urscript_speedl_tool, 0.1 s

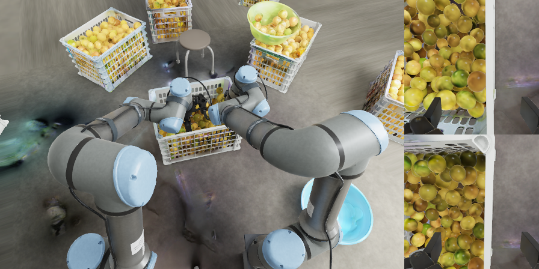R 139 931 714, -12 98 15, 22 18 -96, 87. L -59 933 667, 4 98 21, 22 20 -96, 88. Camera 1331, 1 84 54, 100 -1 0

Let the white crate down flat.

halt
